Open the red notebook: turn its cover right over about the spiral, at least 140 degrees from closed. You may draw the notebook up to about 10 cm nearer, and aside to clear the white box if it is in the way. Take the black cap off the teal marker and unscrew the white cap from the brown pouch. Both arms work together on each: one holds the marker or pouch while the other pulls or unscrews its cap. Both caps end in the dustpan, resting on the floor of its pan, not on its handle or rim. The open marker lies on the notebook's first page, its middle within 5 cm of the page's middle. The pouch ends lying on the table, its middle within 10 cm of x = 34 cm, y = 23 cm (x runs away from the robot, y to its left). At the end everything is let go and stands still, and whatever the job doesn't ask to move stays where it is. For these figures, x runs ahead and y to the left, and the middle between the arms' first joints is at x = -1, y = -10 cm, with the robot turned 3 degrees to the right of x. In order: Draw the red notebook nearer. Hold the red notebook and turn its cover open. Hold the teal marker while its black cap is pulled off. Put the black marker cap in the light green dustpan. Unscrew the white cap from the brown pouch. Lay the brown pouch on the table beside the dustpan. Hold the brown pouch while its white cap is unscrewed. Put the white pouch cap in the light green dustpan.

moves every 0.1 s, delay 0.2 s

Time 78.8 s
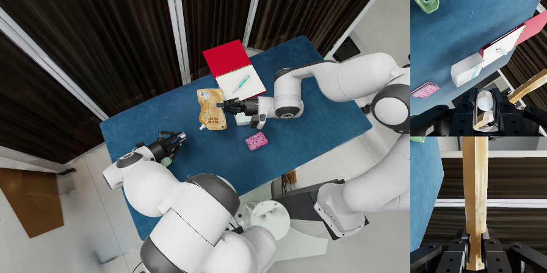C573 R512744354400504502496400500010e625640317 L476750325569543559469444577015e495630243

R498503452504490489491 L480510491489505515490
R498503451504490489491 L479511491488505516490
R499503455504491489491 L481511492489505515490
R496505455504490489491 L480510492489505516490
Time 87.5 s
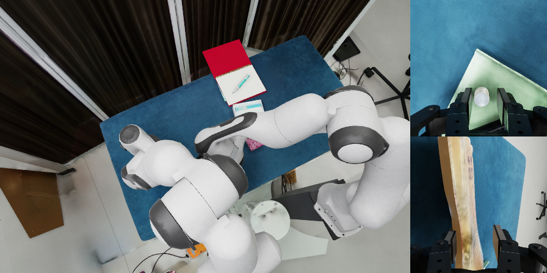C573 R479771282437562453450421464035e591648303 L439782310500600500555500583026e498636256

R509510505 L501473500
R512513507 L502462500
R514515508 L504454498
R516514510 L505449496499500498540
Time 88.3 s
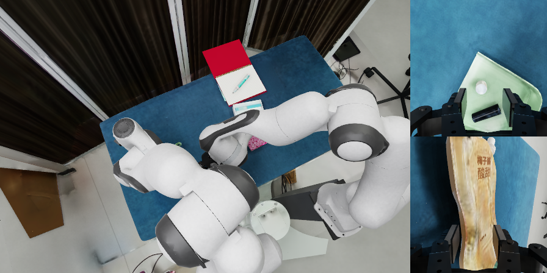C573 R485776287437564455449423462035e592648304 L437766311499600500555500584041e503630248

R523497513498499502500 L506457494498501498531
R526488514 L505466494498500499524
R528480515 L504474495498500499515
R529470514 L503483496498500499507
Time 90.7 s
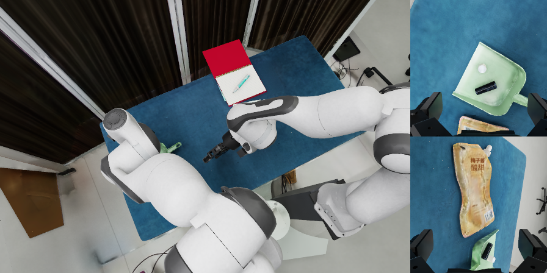C573 R504758301436562455450422463085e610631295 L439748310500600499555501584085e508624237

hold
hold
hold
hold
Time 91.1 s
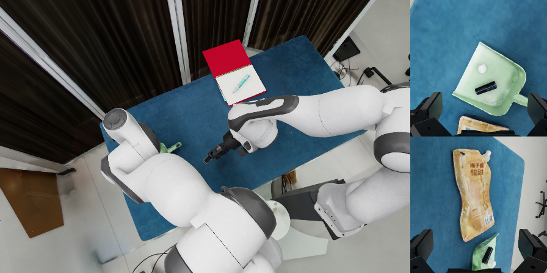C573 R505758301437562453450421464085e611631295 L439748310500600499555501584085e508624237

hold
hold
hold
hold
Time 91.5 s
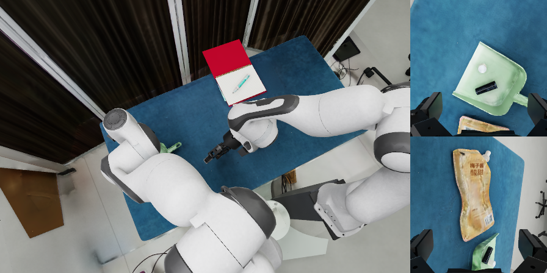C573 R505757301437562453450421464085e611631295 L439749310500600499555501584085e508624237

hold
hold
hold
hold
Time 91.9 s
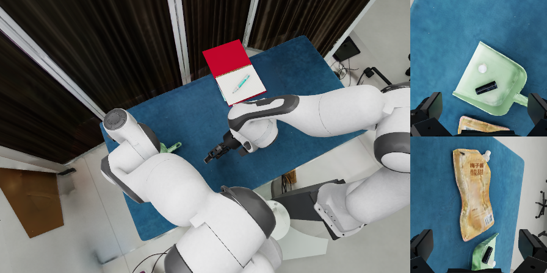C573 R505757301437562453450421464085e611631295 L439749310501600499555501584085e508624237

hold
hold
hold
hold
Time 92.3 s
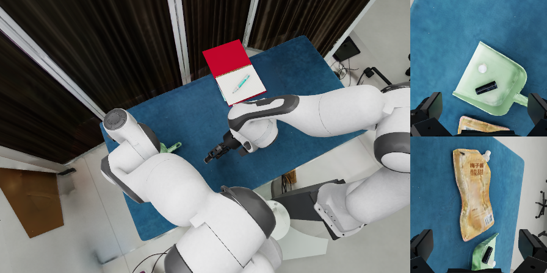C573 R505757301437562453450421464085e611631295 L439749310501600499555501584085e508624237

done
